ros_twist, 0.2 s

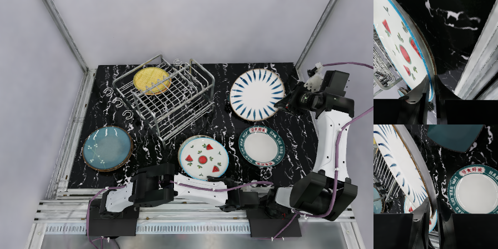R 317 -317 270, 68 31 -66, -15 -83 -54, 6. L 112 -74 50, 66 1 -75, -75 -7 -66, 6. Camera -169 11 963, 50 1 -86, 0 -100 -1

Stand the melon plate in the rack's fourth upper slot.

right_twist: {linear: {x: 0.002, y: 0.000, z: 0.001}, angular: {x: 0.00, y: 0.00, z: 0.00}}
right_gripper: {position: 0.000}
left_twist: {linear: {x: -0.001, y: 0.000, z: 0.007}, angular: {x: 0.00, y: -0.07, z: -0.01}}
left_gripper: {position: 0.000}
